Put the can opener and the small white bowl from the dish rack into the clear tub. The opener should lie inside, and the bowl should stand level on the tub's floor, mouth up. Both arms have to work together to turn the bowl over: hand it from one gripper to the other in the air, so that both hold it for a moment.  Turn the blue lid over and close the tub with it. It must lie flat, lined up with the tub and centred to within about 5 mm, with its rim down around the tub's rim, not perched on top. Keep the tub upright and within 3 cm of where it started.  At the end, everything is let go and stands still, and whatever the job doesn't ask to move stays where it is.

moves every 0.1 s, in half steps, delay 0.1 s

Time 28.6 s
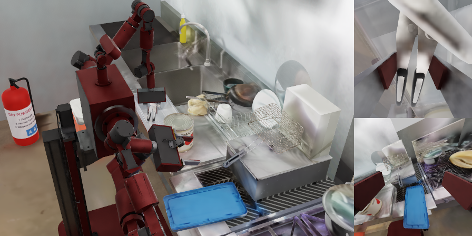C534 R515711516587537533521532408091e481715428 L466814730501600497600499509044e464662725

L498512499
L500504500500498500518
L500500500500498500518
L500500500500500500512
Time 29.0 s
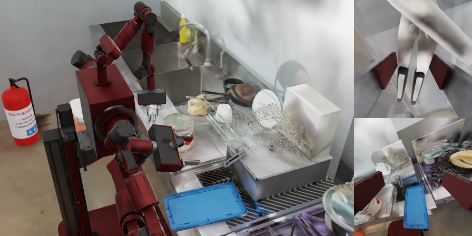C534 R515711516587537533521532408091e481715428 L466816729501600497600500510056e466664724

hold
hold
hold
L500488500
L500478500
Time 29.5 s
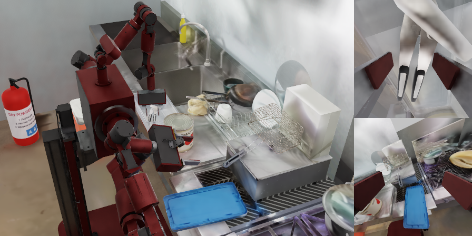C534 R515711516587537533521532408091e481715428 L466816730501600497600500510063e465663725

L502454501500500500529
L500434500500500500529
L502412501500500500507
L504394500
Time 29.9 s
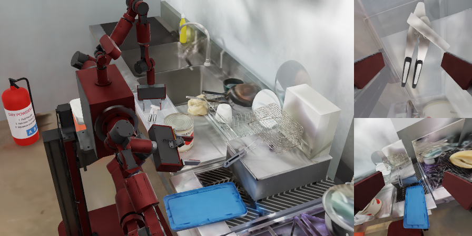C534 R515711516587537533521532408091e481715428 L466805730500600498600501509092e453655735

L510388497e365458597
L512388496e383468561
L529392492
L545396490
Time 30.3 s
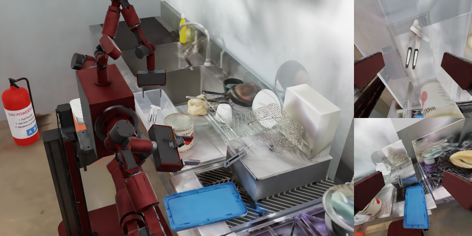C534 R515711516587537533521532408091e481715428 L467782729499600498600501509092e428646753

L538422491
L529444492
L514472497
L504492500
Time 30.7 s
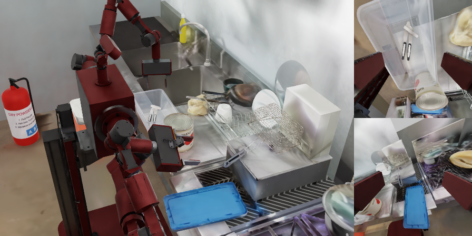C534 R515711516587537533521532408091e481715428 L475767728500600498600500510092e420644756

hold
hold
L506500502e503500499
L522500511505502498500e514500491
L546502520510504497500e533502481
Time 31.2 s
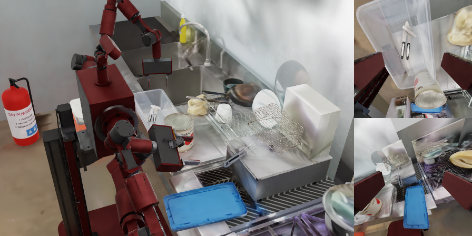C534 R515711516587537533521532408091e481715428 L476766728501600498600500509092e421644755

L568502529513508499500e552508471
L587504535518510498500e568514465
L601506534522512498500e580520456
L613508530524516499500e587528449
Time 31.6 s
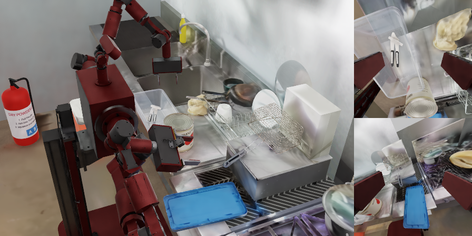C534 R515711516587537533521532408091e481715428 L492766735503600509600497504092e432646749

L624510524524518499500e595536441
L629512512524520499500e597546435
L628514497524520499500e594554432
L632516482524522499500e591564429
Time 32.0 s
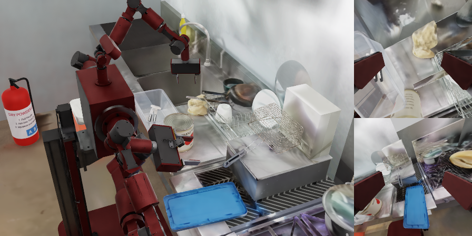C534 R515711516587537533521532408091e481715428 L520768739507596526599496489092e451654736

L626522464522524498500e587570423
L617524450520524497500e576574423
L607526437518524498500e567578423
L594528427515522500500e558578424
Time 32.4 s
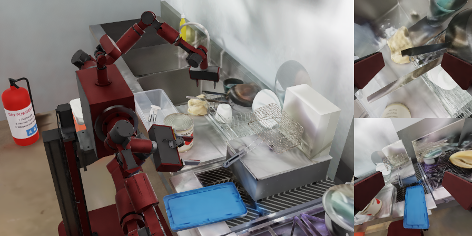C534 R515711516587537533521532408091e481715428 L546771732515590540596497471092e468669721

L581524427512518498500e545572430
L565526425509518499500e535568434
L550524429507516499500e527558444
L536520441505512498500e519548454
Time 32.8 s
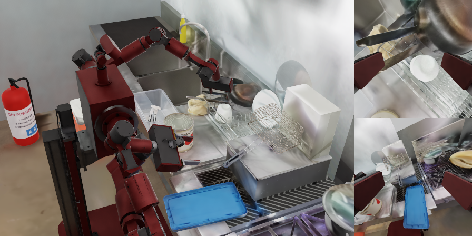C534 R515711516587537533521532408091e481715428 L563776716522587545591499458092e477683706

L524514456504508500500e511536466
L513508473e506524479
L504504489e503510493
hold
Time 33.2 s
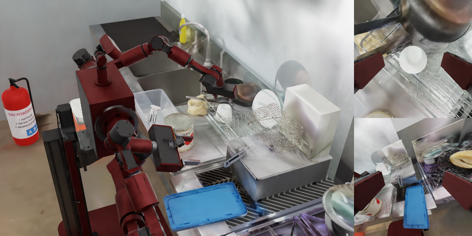C534 R515711516587537533521532408091e481715428 L567778709524585546589500454092e480690700

hold
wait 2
L501508503499506502500
L502516505497512501500
L502522505496514500500
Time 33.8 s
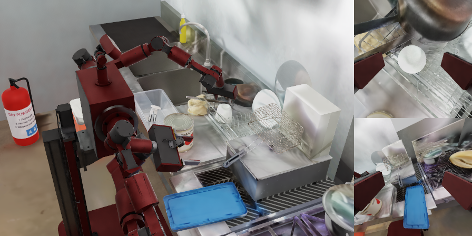C534 R515711516587537533521532408091e481715428 L567779708525586545587500451092e480690701

L503524508497514503500
L505524509497514503500
L504522506497510501500
L502522505497506501500
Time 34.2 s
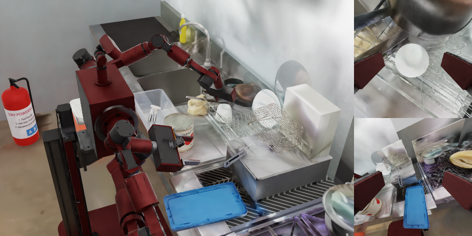C534 R515711516587537533521532408091e481715428 L568784710528587540581500442092e480690706

L501528503
L499530502500504500500
L499528502500506500500
L501526503
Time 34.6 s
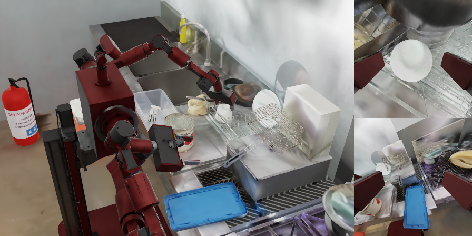C534 R515711516587537533521532408091e481715428 L568790710530588538579500439092e480692707

L501516503
L500518500
L501526498
L500524500
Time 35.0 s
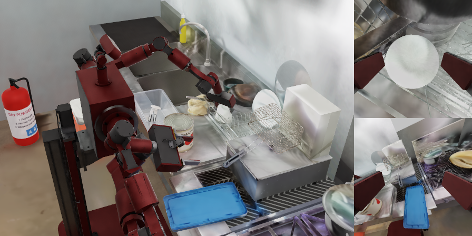C534 R515711516587537533521532408091e481715428 L568794711530588538578500438092e481695708

L499510502499500502460
L500502500500500500460
L500500500500500500460
L500500500500500500460
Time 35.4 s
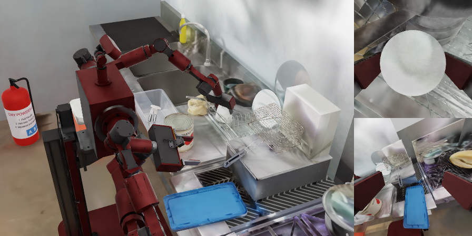C534 R515711516587537533521532408091e481715428 L569796711529588537579500438086e482696708

L500500500498500499460
L501488498
L501478498
L507460488
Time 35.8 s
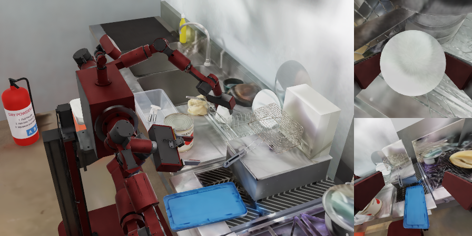C534 R515711516587537533521532408091e481715428 L568796710529588537578500438086e481695708

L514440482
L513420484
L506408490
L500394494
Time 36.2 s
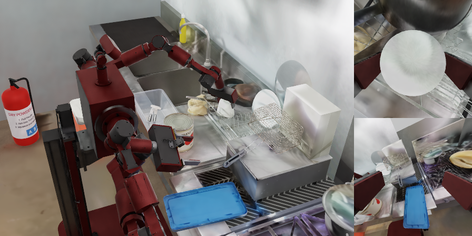C534 R515711516587537533521532408091e481715428 L570782708529588537579500438082e480691707

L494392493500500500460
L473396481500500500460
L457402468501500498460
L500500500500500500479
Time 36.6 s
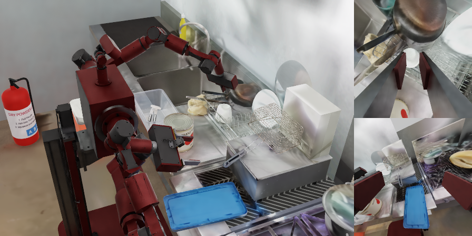C534 R515711516587537533521532408091e481715428 L567760704529588537578500438012e475680706

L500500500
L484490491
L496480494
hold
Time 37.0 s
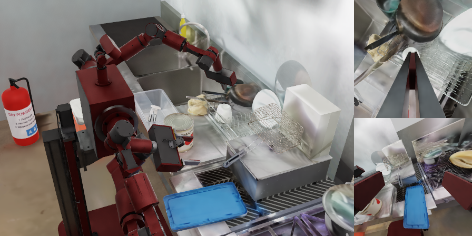C534 R515711516587537533521532408091e481715428 L566757703529588537578500438000e474676706

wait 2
L500512500500500500540
L500524504500500500540
L501528507500500500540
L502526505500500500540
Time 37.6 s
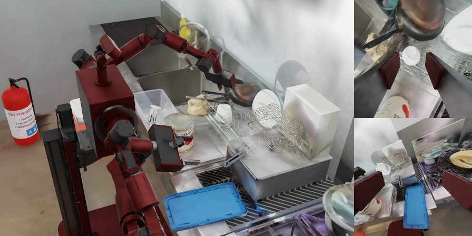C534 R515711516587537533521532408091e481715428 L565760704529588537578500438048e474677706

L502526505500500500536
L501528507500500500516
L503528508
L503528508
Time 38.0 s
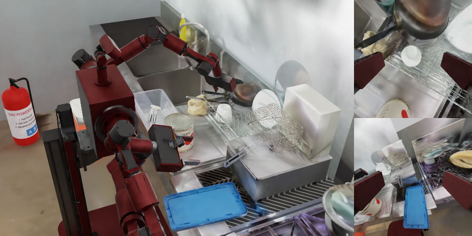C534 R515711516587537533521532408091e481715428 L566766705529588537578500438091e475679707

L502526505
L500524504
L502522505
L502522505
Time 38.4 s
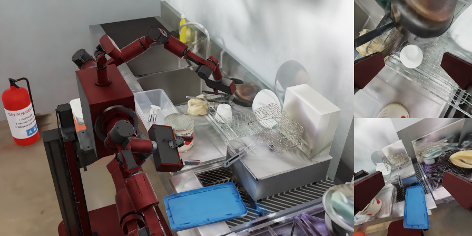C534 R515711516587537533521532408091e481715428 L566771706529588537578500438091e476682707

L500520504
L500518504
L500516504
L501514503
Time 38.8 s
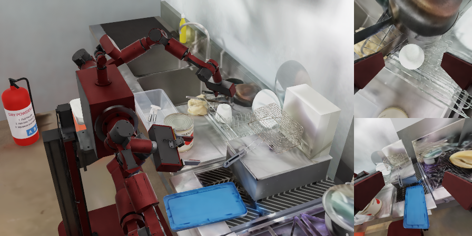C534 R515711516587537533521532408091e481715428 L567775707529588537578500438091e477684708

L501512503
L501512503
L501510503
L501506503
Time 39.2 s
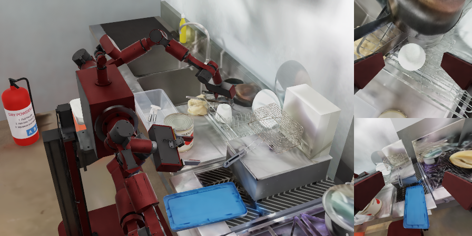C534 R515711516587537533521532408091e481715428 L567778707529588537578500438091e478685708

L501506503
L501508503
L500508500
L500506500
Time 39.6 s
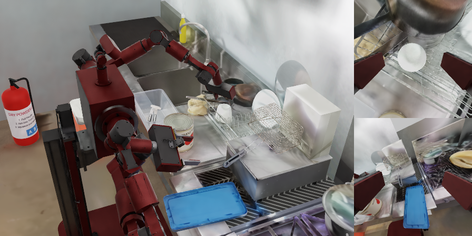C534 R515711516587537533521532408091e481715428 L567779708529588537578500438091e478686708

L501506503
L501504503
L500504500
L500504500
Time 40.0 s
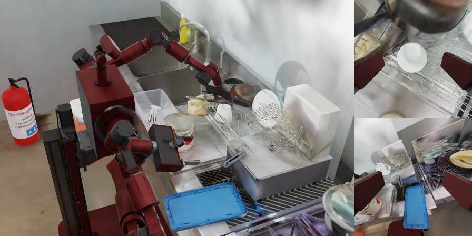C534 R515711516587537533521532408091e481715428 L567780708529588537578500438091e478686708

L501506503
L501506503
L500506500
L500504500
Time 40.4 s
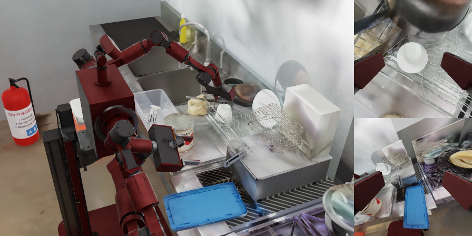C534 R515711516587537533521532408091e481715428 L567781708529588537578500438091e478687708

L499504502
L501504503
L502506501
L500504500
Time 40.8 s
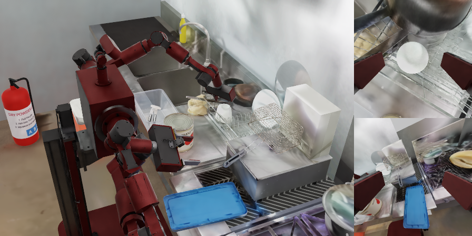C534 R515711516587537533521532408091e481715428 L567782708529588537578500438091e479687708

hold
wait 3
L503512503497500501500
L505522509494502504500
L505528509491504505500
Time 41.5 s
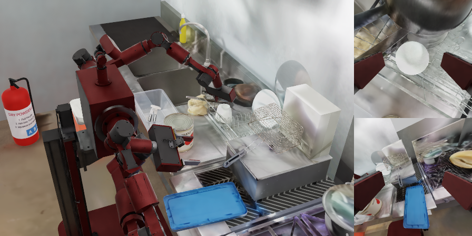C534 R515711516587537533521532408091e481715428 L567784709529589536578500437091e479689709

L502528505494502504500
L500526504497500503500
L501524503
L502522501497502503500
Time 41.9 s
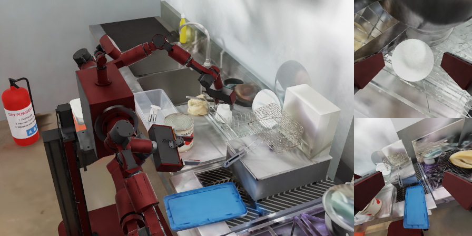C534 R515711516587537533521532408091e481715428 L568790710527591532577500437091e480693712

L502518501
L501516503
L499516502
L499514502497500501500
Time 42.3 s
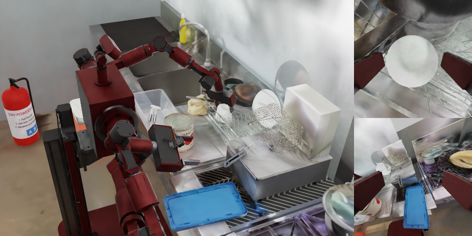C534 R515711516587537533521532408091e481715428 L568793710526592530577500436091e481696712

L499514502
L501512503
L500510500
L500508500
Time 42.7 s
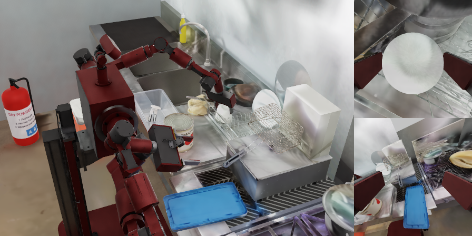C534 R515711516587537533521532408091e481715428 L569796711525592529577499436091e482698713

L500508500
L500508500
L500508500
L500506500
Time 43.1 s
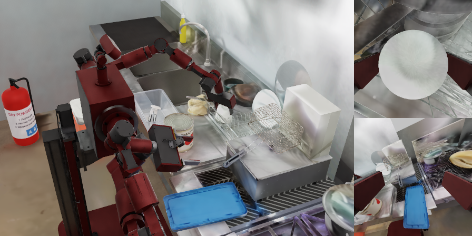C534 R515711516587537533521532408091e481715428 L568797711525592529577499436091e482699713

L500502500499500502460
L500500500499500502460
L498502499500500500460
L500500500500500500460
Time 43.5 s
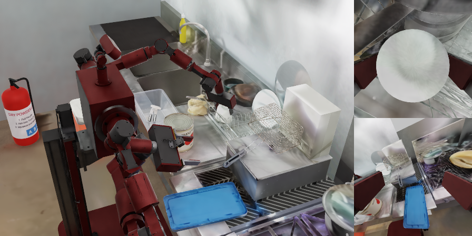C534 R515711516587537533521532408091e481715428 L569798712525592529577499436088e482700713

L500500500500500500460
L498498499
L500494500
L500492500
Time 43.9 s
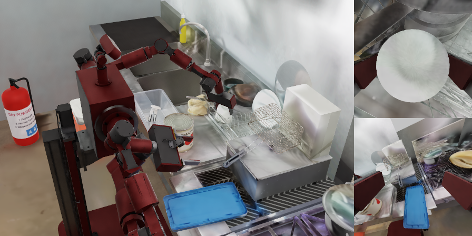C534 R515711516587537533521532408091e481715428 L569798711525592529577499436088e482700713

L500488500
L500490500
L500492500
L500496500
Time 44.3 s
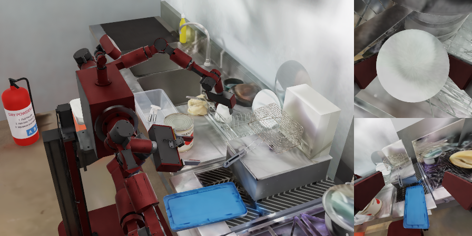C534 R515711516587537533521532408091e481715428 L568796711525592529577500436088e482699713

hold
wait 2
L503488497
L507480492
L510466487
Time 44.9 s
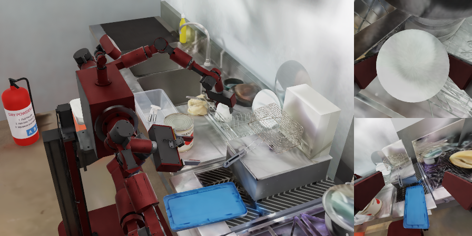C534 R515711516587537533521532408091e481715428 L569795711525592529577500436088e482698713

L511456483
L509440488
L506430491
L503420497
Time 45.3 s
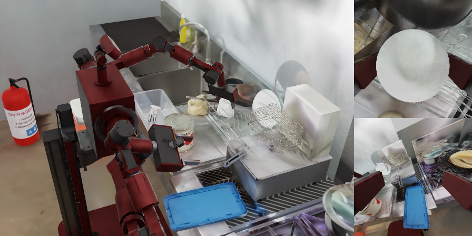C534 R515711516587537533521532408091e481715428 L570784709524593529577500436088e481695711

L501418498
L493414495
L485418490
L471420480
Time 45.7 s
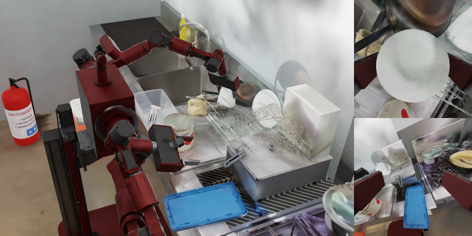C534 R515711516587537533521532408091e481715428 L570767707525592529577500436088e478687710

L460422471
L465436475
L474456483
L488476491
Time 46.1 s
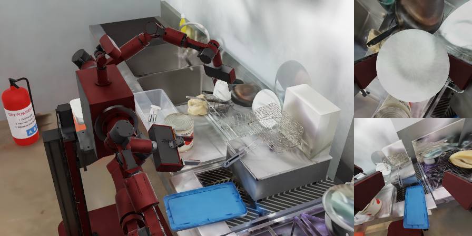C534 R515711516587537533521532408091e481715428 L562753702525592529577500436088e473676709

L496494499
hold
hold
hold
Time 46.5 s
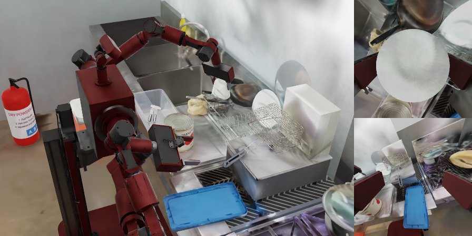C534 R515711516587537533521532408091e481715428 L561751701524593529577500436088e472674710

hold
L499502502498500499490e499498508
L496508505488500497490e493494534
L493512508476498495490e486490568
L484514507466496493490e476488598
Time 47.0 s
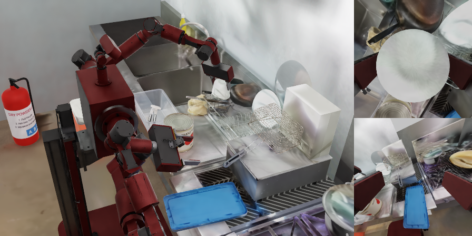C534 R515711516587537533521532408091e481715428 L561753702526594524577495436088e470673716

L475510499456496491490e463490619
L467496491447496487490e448494641
L458480481444496484490e433502648
L448456475440494483490e418510651
